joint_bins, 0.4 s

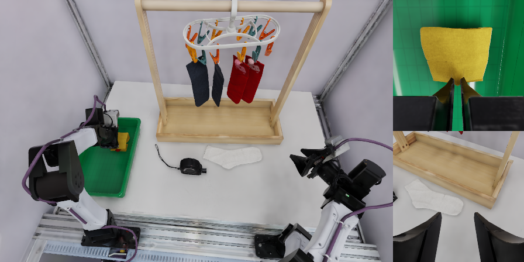R joints -42 48 32 -12 -71 -25, 260 -331 230, 85 51 -14, 51 -86 -1, 43. L joints 13 99 56 -17 6 11, 366 379 46, 51 0 -86, 1 -100 1, 4. Camera -107 -13 889, 56 4 -83, 6 -100 -1

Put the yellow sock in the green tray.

128 128 128 128 128 128 129 129 128 128 128 129 128 0
